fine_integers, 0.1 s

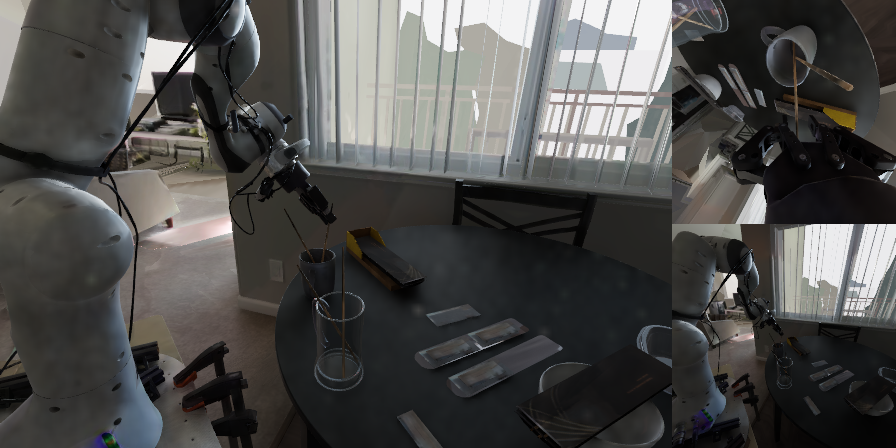R 554 274 178, 44 -52 -73, 27 85 -45, 43. Camera 52 -504 562, 51 76 -39, 83 -56 1
55441,27402,17816,2001,25185,-7066,4254

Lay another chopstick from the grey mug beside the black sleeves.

55248,27428,18235,1990,25154,-7039,4235
